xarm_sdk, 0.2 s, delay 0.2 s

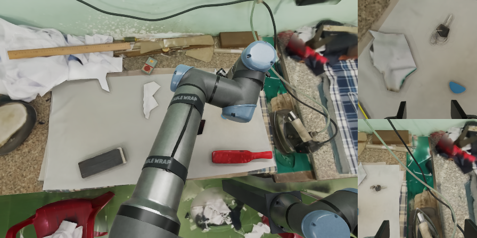R 376 -371 435, 50 -1 -87, -1 -100 1, 88. L 519 -59 166, 10 -5 -99, -79 -61 -5, 55. Camera 268 184 850, 21 -6 -98, -8 -100 4
right.set_servo_cartesian([376.0, -371.1, 434.9, 179.4, -30.0, -0.4])
right.set_gripper_position(850)
left.set_servo_cartesian([518.6, -58.9, 165.8, -177.4, -5.8, -52.7])
left.set_gripper_position(536)

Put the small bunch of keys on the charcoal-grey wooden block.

left.set_servo_cartesian([553.8, -168.9, 96.5, -180.0, -0.3, -65.5])
left.set_gripper_position(530)
